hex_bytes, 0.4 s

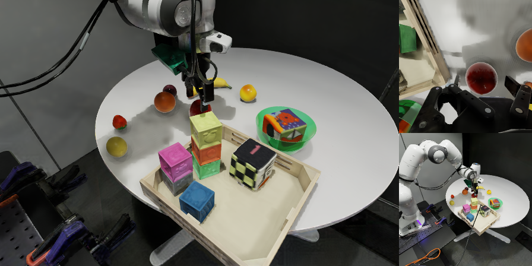R -18 386 574, -2 100 -2, -48 1 88, 88. Camera 461, -2 66 75, 100 2 0

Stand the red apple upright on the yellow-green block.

7FF8008A37FA8047F8015
